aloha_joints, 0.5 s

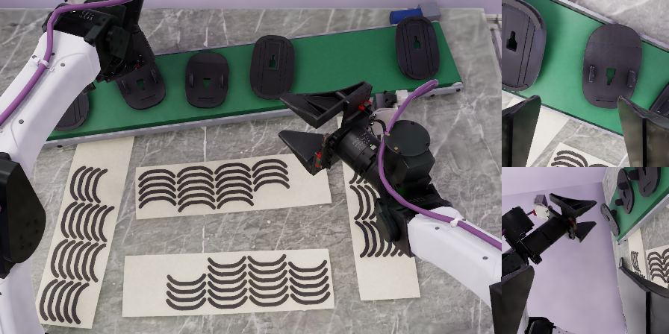R joints 19 89 37 42 -22 90, 374 -72 194, 74 66 -15, -16 -5 -99, 85. L joints -15 121 109 -52 -28 -42, 489 231 134, 51 34 -79, 55 -83 -1, 78. Camera 2 -5 863, 39 -1 -92, 3 -100 2
[-0.270, 2.112, 1.909, -0.905, -0.490, -0.734, 0.91, 0.335, 1.559, 0.650, 0.740, -0.386, 1.573, 0.99]

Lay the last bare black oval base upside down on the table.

[-0.291, 2.187, 1.910, -0.729, -0.508, -0.625, 0.91, 0.335, 1.559, 0.650, 0.740, -0.386, 1.573, 1.00]
